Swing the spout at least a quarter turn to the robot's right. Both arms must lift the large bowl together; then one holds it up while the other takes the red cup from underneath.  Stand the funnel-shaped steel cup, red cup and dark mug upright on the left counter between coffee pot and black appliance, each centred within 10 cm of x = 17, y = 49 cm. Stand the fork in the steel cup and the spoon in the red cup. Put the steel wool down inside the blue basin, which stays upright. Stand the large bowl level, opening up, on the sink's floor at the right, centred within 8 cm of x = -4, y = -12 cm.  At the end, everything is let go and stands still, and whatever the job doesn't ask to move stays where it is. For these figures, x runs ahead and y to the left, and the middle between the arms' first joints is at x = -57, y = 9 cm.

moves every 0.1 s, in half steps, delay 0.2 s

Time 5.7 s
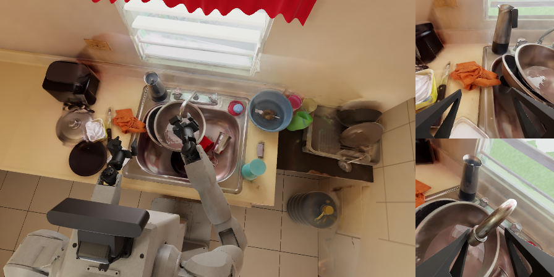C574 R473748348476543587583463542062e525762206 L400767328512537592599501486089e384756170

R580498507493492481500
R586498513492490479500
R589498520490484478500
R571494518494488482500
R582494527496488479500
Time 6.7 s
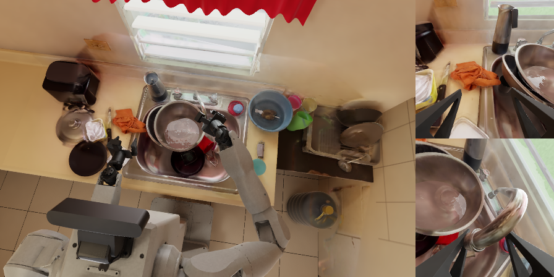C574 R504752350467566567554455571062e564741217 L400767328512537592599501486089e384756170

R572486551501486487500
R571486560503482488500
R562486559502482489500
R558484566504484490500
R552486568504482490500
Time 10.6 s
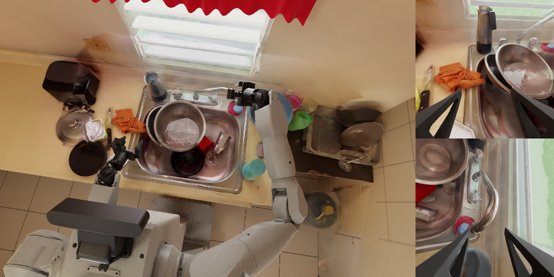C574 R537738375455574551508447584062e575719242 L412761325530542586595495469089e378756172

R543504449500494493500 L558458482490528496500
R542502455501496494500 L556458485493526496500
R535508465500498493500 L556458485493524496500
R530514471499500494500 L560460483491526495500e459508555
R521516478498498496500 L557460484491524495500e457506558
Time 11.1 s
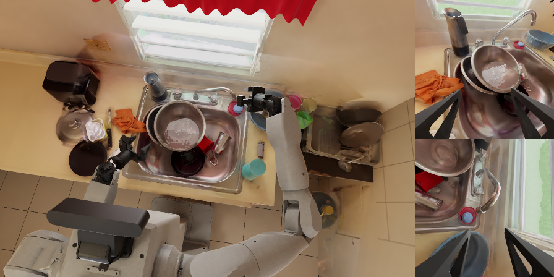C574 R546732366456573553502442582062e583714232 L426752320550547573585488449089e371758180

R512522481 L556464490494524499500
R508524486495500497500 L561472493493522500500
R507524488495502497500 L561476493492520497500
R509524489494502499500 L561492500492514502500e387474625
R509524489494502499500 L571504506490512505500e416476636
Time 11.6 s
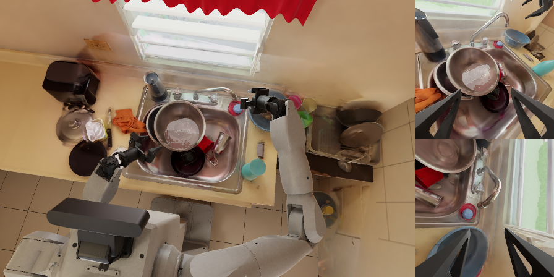C574 R548730364457572554500441580062e586713229 L442744316565549558573479435089e361759195

R509524489494502499500 L575506511490512505500e450484631
R507516493 L573512522491506506500e487494616
R505510496 L574520529493502507500e514500603
R504506498 L575524530493500507500e533506591
L551514524495498504500
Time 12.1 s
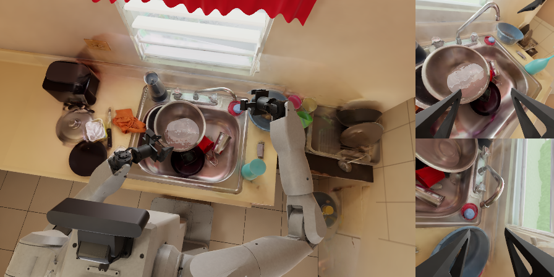C574 R548732363457573553501442581062e586713228 L457746316567555549569475432089e349756218

L549508523496498502500
L556518520495496504500e539506550
L573528519491500504500e548504563
L551510520494500501500
L546506528498496503500
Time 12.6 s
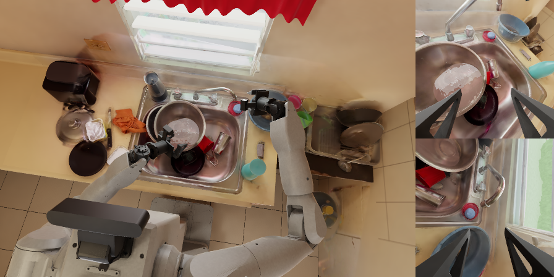C574 R549733362457573553501442581062e586713228 L472753320564562546571474435089e357758232

L558518520495498504500e545500549
L575530516490500505500e550498559
L555510518494500501500
L544506532498496503500
L557516521493496503500e545492549
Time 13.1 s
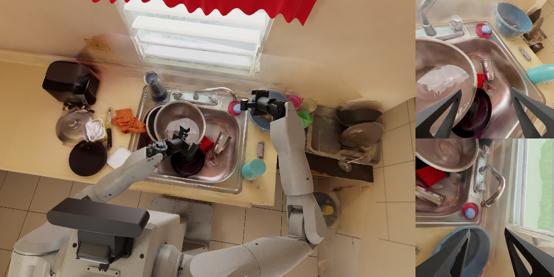C574 R549733362457573553501442581062e586713228 L486759323562567542572473437089e368758244

L573528519490498505500e550488559
L557512514
L547504531498496503500
L556516523495496504500e543484548
L571530518491498506500e549478558
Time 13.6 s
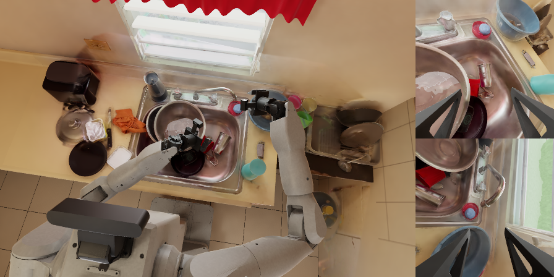C574 R549733362457573553501442581062e586713228 L499763329558571540575472440089e379757254

L557512514
L547504531498496503500
L558514524493496503500e547478546
L571530518490498505500e557472552
L555514513
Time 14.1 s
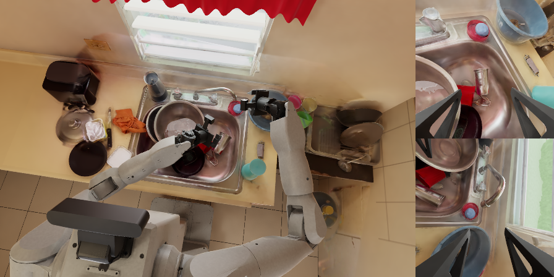C574 R549733362457573553501442581062e586713228 L511768333554575538577473443089e389754263

L544512527498496503500
L546534521492496505500e542476535
L546552517490496505500e541472540
L534554514491500506500
L519552523494496506500
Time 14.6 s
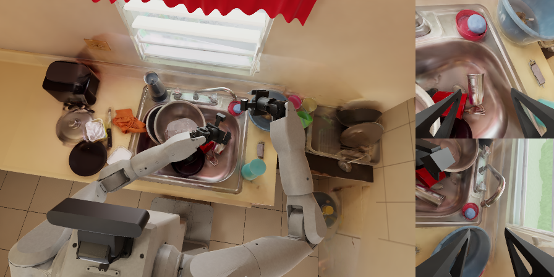C574 R549733362457573553501442581062e586713228 L524777336550580532579472446089e400749271

L514564516494496506500
L509546505495498504500e508486517
L505540496495500504500e502486520
L500528507496500502500
L494526522
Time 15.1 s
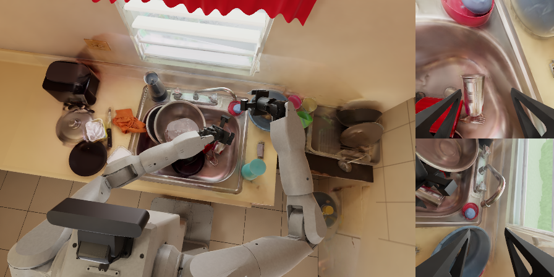C574 R549733362457573553501442581062e586713228 L529791337546584527581472449089e406746275

L494532510498498503500
L499528502
L501522498496500502500e500488514
L504518498e498486518
L501512506
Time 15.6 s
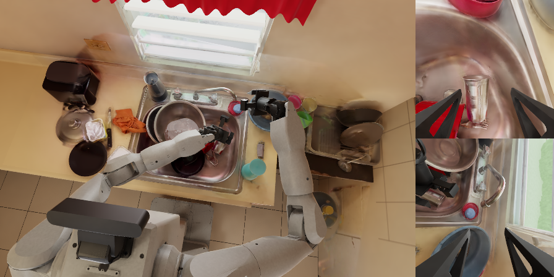C574 R549733362457573553501442581062e586713228 L528797340545585526582472451089e406744277

L498508515
L496514507499498502500
L499512502
L500508500e498490511
L502502497e497492512
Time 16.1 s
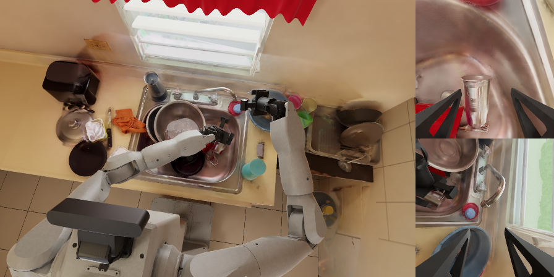C574 R549733362457573553501442581062e586713228 L528800340544586526583472451089e407742279

hold
L497496508
L499498506
hold
hold
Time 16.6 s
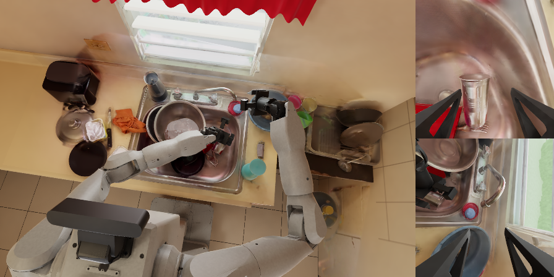C574 R549733362457573553501442581062e586713228 L528801339544586525583472451089e407741280

hold
L497508501497502501500
L494516501495504504500
L488536504491506506500
L489548503488508509500
L494552499485508509500
L500546496486508508500e530476521
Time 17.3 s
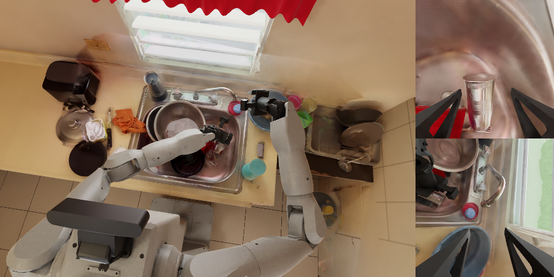C574 R549733362457573553501442581062e586713228 L526806341542588520582472450089e408740281

L506534494490506505500e529474522
L505516503495504504500
L505510508496502502500
L507514500495502504500
L506518494495502504500e520482513
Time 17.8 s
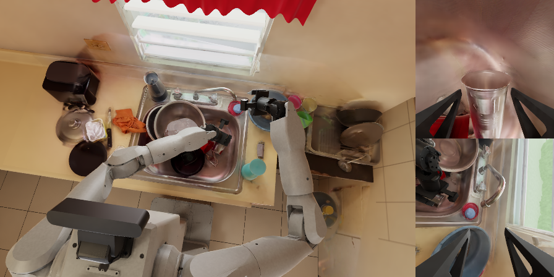C574 R549733362457573553501442581062e586713228 L525816340538592510581472449089e413736284

L508516491495502504500e518480516
L508510498496502502500
L507506507497502501500
L504512500496502502500
L503512495
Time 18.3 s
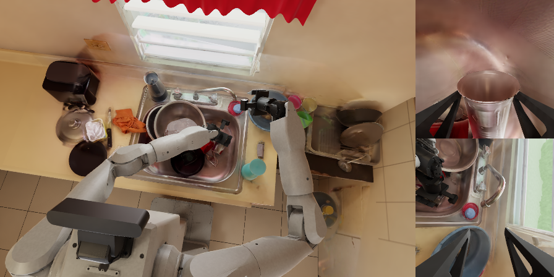C574 R549733362457573553501442581062e586713228 L526820340536593506581472449089e417733286

L504506493499502502466e509488508
L504502493498502499466e504488509
L503498499500500500479
L502496504500500500484
L503498499500500500484
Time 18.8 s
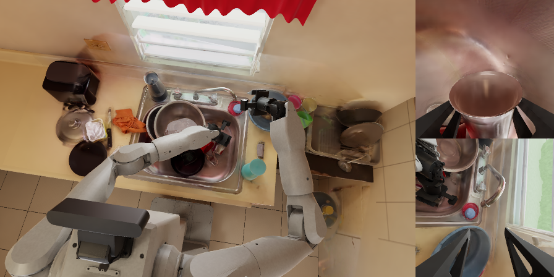C574 R549733362457573553501442581062e586713228 L526822339535594504581472448072e419731287

L503500499500500500484
hold
hold
hold
hold
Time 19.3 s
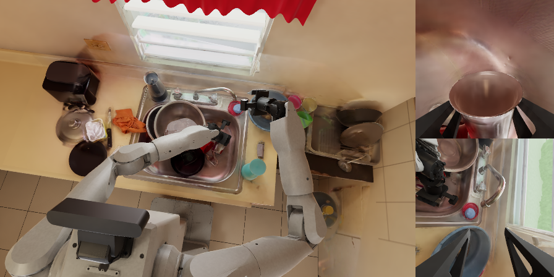C574 R549733362457573553501442581062e586713228 L526822339535594504581472448072e419731287

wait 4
L500486500504498498490
L499474502508498495490
L498442499514496490490
L492422505518492485490
L486398503522492483490
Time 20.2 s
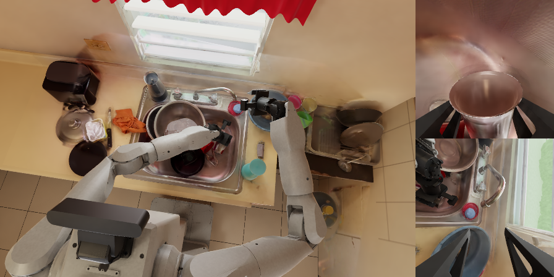C574 R549733362457573553501442581062e586713228 L527817339536593508581473447072e415732288

L479388504526492485490
L474380500525492490490
L472380499524492491490
L471380498523494493490
L472376499523494493490
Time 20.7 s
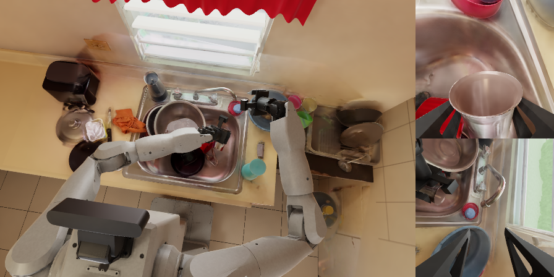C574 R549733362457573553501442581062e586713228 L524791340544585530582476448072e398732291

L467378503522494495490e452494506
L461382506523494493490e453494504
L440408505522494495490
L422430504522494495490
L412460509518494497490
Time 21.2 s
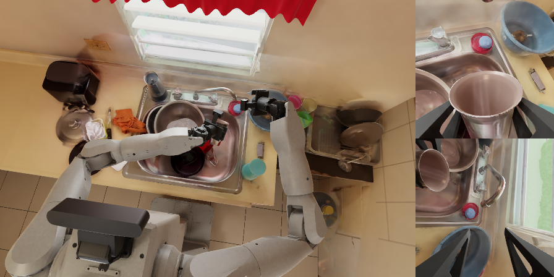C574 R549733362457573553501442581062e586713228 L517761340546575548584481448072e385729293

L412476514515494498490
L415486511513494498490
L442492506510494499490
L443490505508496498490
L439486504511496497490
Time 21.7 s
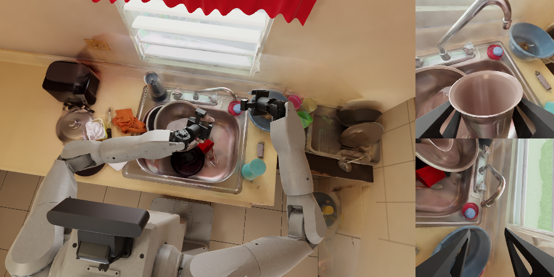C574 R549733362457573553501442581062e586713228 L499752342545566560585487450072e367727292

L424482505514496497490
L434494511510496499490e443504470
L435494509510496499490e444508465
L432492503511496497490
L426488499511496497490
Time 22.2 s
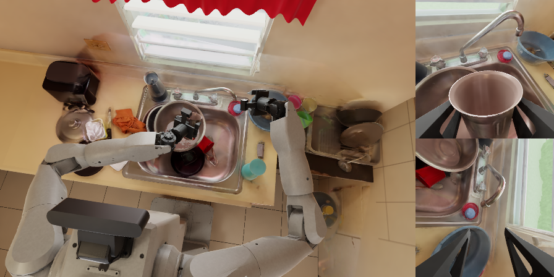C574 R549733362457573553501442581062e586713228 L484748345544559568587490452072e354725288

L435494507510496499490
L434490511510496499490e448498463
L432484507511496497490e445502456
L423488502514494497490
L437504499507496500490
